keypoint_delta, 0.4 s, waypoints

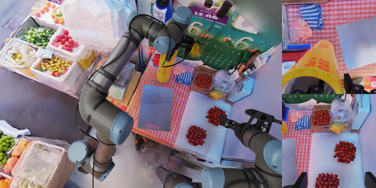R 409 701 119, 16 87 47, 94 2 -35, 87. L 164 783 505, 1 100 0, -39 1 -92, 33. Camera 1126, 0 94 34, 100 0 0

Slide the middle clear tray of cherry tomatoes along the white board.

L486453478510506525510491533
